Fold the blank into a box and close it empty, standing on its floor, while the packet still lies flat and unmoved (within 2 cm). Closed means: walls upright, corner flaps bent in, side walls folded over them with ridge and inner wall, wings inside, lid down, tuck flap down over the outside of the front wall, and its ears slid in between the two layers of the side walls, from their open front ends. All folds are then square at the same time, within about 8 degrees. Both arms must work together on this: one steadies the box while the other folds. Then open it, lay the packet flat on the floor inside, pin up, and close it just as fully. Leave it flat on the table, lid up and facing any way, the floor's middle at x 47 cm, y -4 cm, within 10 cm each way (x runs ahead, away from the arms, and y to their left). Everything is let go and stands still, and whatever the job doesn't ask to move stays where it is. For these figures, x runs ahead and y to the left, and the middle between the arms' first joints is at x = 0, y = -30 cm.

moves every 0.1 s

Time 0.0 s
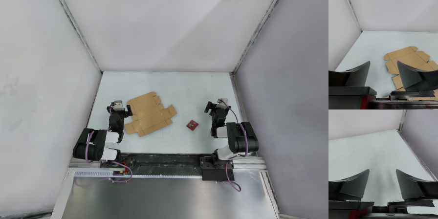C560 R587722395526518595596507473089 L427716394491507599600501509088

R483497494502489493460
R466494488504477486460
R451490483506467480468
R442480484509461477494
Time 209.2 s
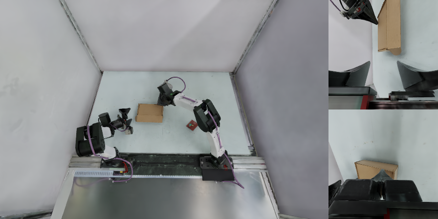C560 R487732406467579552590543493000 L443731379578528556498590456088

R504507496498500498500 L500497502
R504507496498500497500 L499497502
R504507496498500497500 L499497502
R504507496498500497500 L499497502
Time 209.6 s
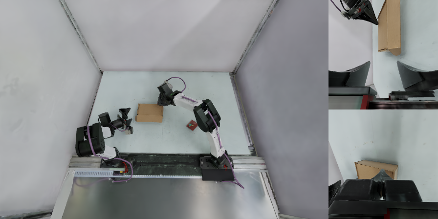C560 R487732406467578552590543493000 L443730379578528556498590457088

R504507496498500497500 L499498502
R504507496498500497500 L499499502
R504507496498500497500
R504507496498500497500
R504507496498500497500
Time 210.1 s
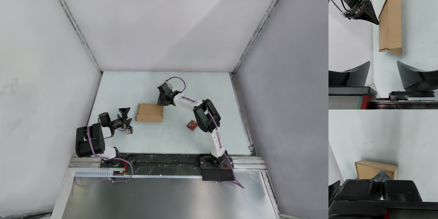C560 R487732406467578552590543493000 L443730379578528556498591458088

R504507496498500497500
R504507496498500497500
R504507496498500497500
R502502494497500497500 L499509488490498499500
R500497493496500498500 L499516476481497499500
R497488491496500501500 L501513474480493500500
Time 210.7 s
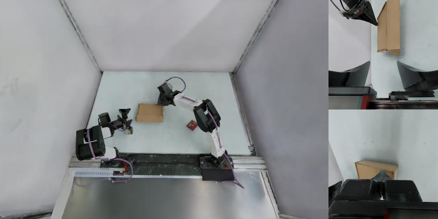C560 R487732406467579552590543492000 L444730377578531554499588452088

R493480488496499505500 L502509477482489503500
R489478478496497508500 L516506484487489503500
R486476469496496512500 L529508487489490502500
R489481463496495512500 L537514489491494500500
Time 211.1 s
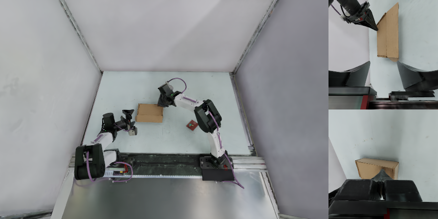C560 R487732402464580549588546489000 L452727372577536553497584447088

R489485463496494512500 L534512495494495500500
R488490472498495509500 L521512505497495500500
R488494479500495506500 L512512511497496501500
R489496484500496503500 L501514514496495501500
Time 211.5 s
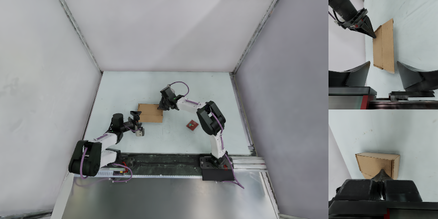C560 R487732397459578547585552489000 L462731371578540549495580441088

R491499484500496502500 L499511515497496502500
R494502482499495501500 L498500514499496501500
R498506480498496500500 L497496511500497501500
R498505480497496499500 L497491506500497501500
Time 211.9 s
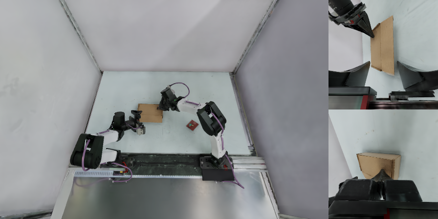C560 R486732397456575549583555490000 L462733373577542548496578438088

R498505480496496498500 L496490502499497501500
R498506480495495497500 L496485501500497501500
R498506480495495497500 L496482502501497501500
R498506480495495497500 L497484503501497501500
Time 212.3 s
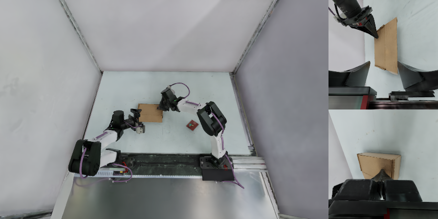C560 R486732397456575549583555490000 L462727373577541549496579439088

R498506480495495497500 L497485505502497501500
R498506480495495497500 L497490505502498501500
R498505481495495497500 L496495504
R499505481495495497500 L496499504
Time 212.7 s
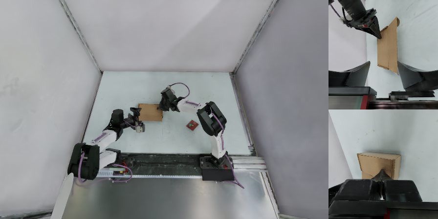C560 R486732397456575549583555490000 L462724374577540550496580440088

R499505481495496497500 L496499503
R499506481495496497500 L496499504
R499505481495496497500 L496499504
R500506483496496497500 L497498504
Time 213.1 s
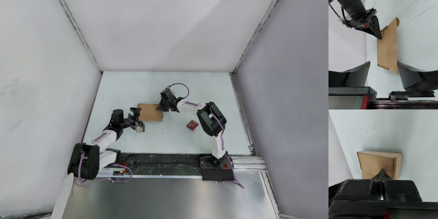C560 R485732395455576548583555491000 L462724374577541550496580440088

R502505487496497497500 L497499504
R504505492497498497500 L497499503
R504504494498499498500 L498500502
R504504495498499497500
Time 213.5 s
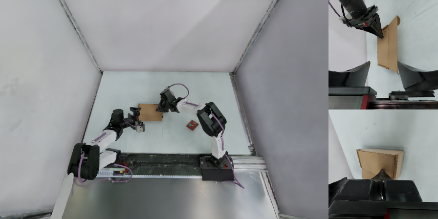C560 R485732393454576546583555491000 L462724374576541551497580440088

R504504495498499497500
R504504496499499497500
R504504496499499497500
R504504497499499497500 L499503488501504500500
R504504498499499497500 L499506475501508500500
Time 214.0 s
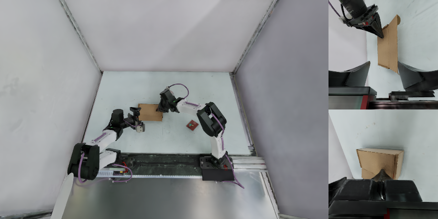C560 R485732393454576546583555491000 L462724374576540551496581442088

R504505498499499497500 L486506472506510500500
R503505499 L473509470508510499500
R503505499 L466515484507507499500
R503505499 L470516494505506498500
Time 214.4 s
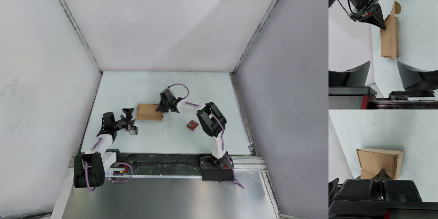C560 R485732393454576546583555491000 L449722373575535557495588452088

R503505499 L478516501503506497500
R503505499 L487514509503505496500
R503505499 L493505516505505496500
R503505499 L500499517506505496500
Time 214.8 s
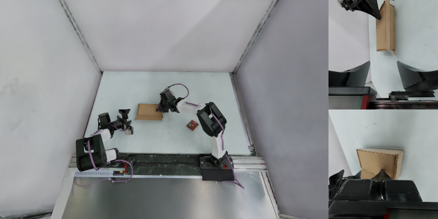C560 R485732393454576546583555491000 L443729376575535556497587450088

R503505499 L507498512504507495500
R503505499 L514499506503509494500
R503505499 L514499502501508494500
R503505499 L516499498500510493500
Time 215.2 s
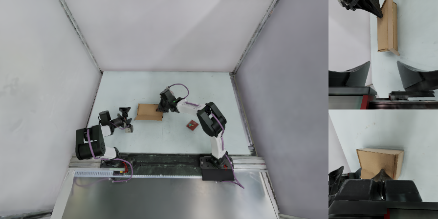C560 R485732393454576546583555491000 L443730380578532554497588452088

R503505499 L519498495500511493500
R503505499 L521498493499512492500
R503505499 L521500493498511492500
R503505499 L520500494498511493500
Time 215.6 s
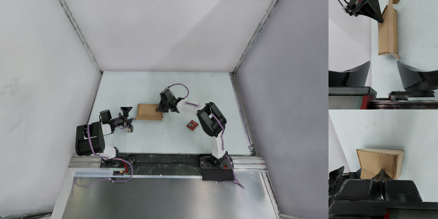C560 R485732393454576546583555491000 L446730380582529549497588453088

R503505499 L516499495498509494500
R503505499 L515500494498507495500
R503505499 L515501491497506496500
R503505499 L514503490497505496500
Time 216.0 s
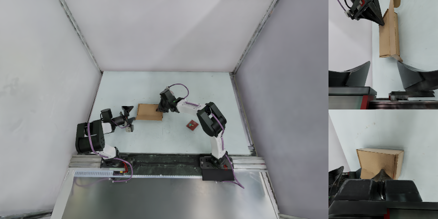C560 R485732393454576546583555491000 L448729381584528547496589454088

R503505499 L512504490496505496500
R503505499 L509504490496504496500
R503505499499499497500 L509506489495504496500
R503505499 L509506489495504496500
R503505499 L509506489495504496500
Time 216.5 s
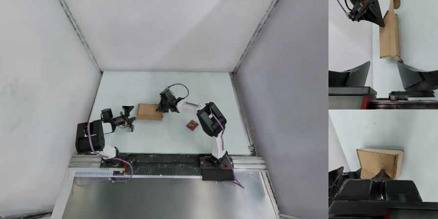C560 R485732393454576546583555491000 L449729381585527546496589455088

R503505499 L508505490495503496500
R503505499 L506505491495502497500
R503505499 L504505492496501497500
R503505499 L502505494496500498500
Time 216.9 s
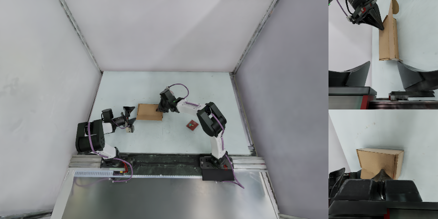C560 R485732393454576546583555491000 L451729379587526543497588453088

R503505499 L501504496497500499500
R503505499
R503505499
R503505499
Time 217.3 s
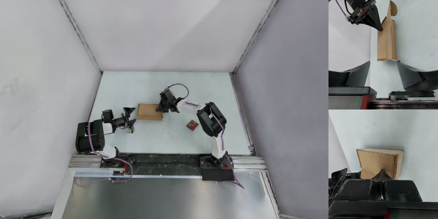C560 R485732393454576546583555491000 L451730378587526542498587451088

R503505499
R503505499
R503505499 L501499501
R503505499 L503499501
R503505499 L502499501
R503505499 L500499502
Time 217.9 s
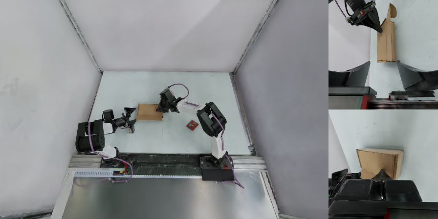C560 R485732393454576546583555491000 L452730378587526541498586450088

R503505499 L498499502
R503505499 L498499503
R503505499 L498499503
R503505499 L498499502
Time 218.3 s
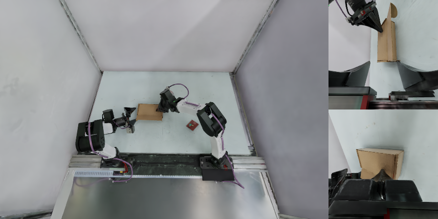C560 R485732393454576546583555491000 L452730378587526541498587451088

R503505499 L498500501
R503505499 L498501501
R503505499 L498501501
R503505499
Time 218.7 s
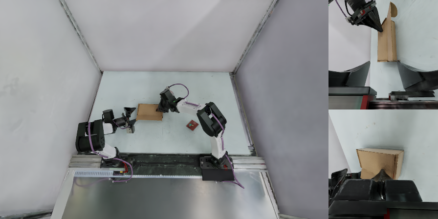C560 R485732393454576546583555491000 L452730378587526542498587451088

R503505499
R503505499
R503505499
R503505499 L495505494496500500500
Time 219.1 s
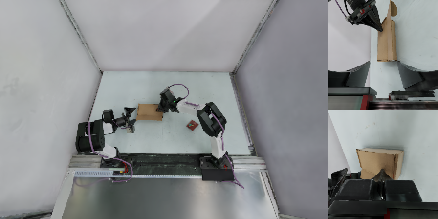C560 R485732393454576546583555491000 L452730378587526542498587451088

R503505499 L491510489491500500500
R503505499 L488501487487498500500
R503505499 L486487489487496501500
R503505499 L491462498492497501500
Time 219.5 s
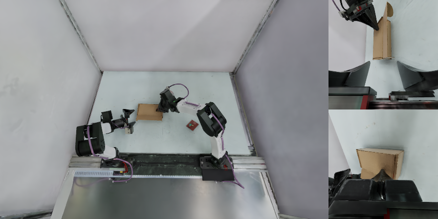C560 R485732393454576546583555491000 L450732375586531541499581442088

R503505499 L494450503495499500500
R503505499 L506454507497503497500
R503505499 L515463508498507495500
R503505499 L526480505499510494500
